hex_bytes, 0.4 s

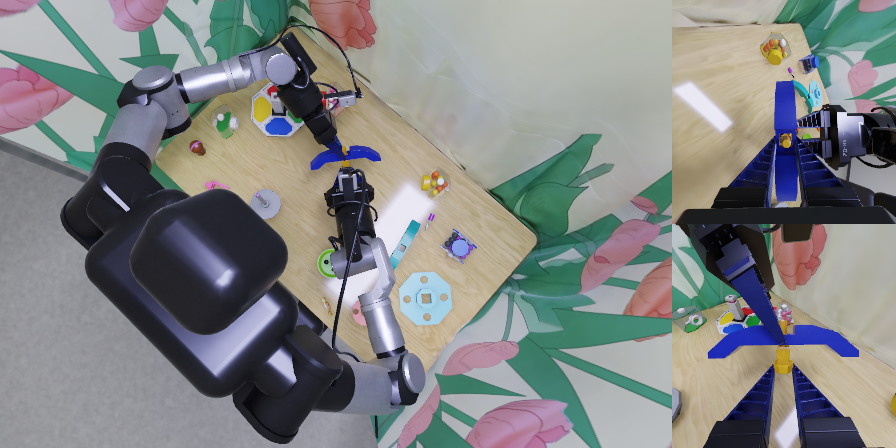R 30 1115 286, -12 47 88, 99 -3 15, 26. L 23 1085 321, 59 60 -54, 8 -71 -70, 28. Camera 1235, 0 99 13, 100 0 0

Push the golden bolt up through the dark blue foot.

85080381B800800800FFF7FD7FB7FF800800800FFF
